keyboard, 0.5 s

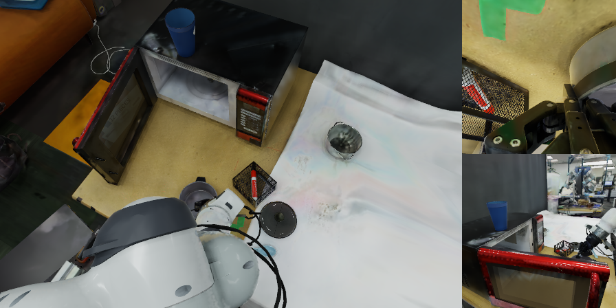R -46 920 312, 0 83 56, -100 0 1, 7. Camera 966, 0 89 46, 100 0 0

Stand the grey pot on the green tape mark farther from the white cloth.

> r1 z42
